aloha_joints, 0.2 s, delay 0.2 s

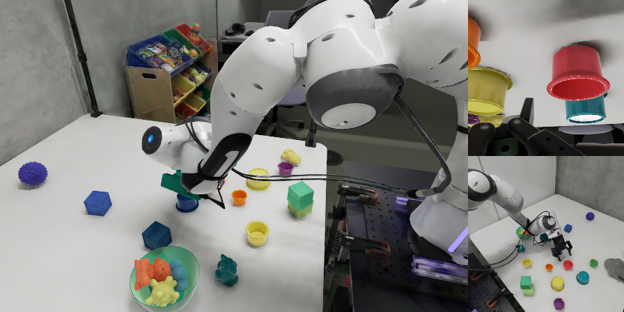R joints 27 69 -37 -89 -10 133 120, 616 -189 73, -19 -68 -71, 96 -27 0, 88. Camera 349 561 659, 21 -81 -55, -97 -25 0
[0.474, 1.203, -0.646, -1.550, -0.170, 2.317, 2.090, 1.00]

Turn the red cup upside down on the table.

[0.424, 1.269, -0.641, -1.524, -0.170, 2.378, 2.084, 1.00]
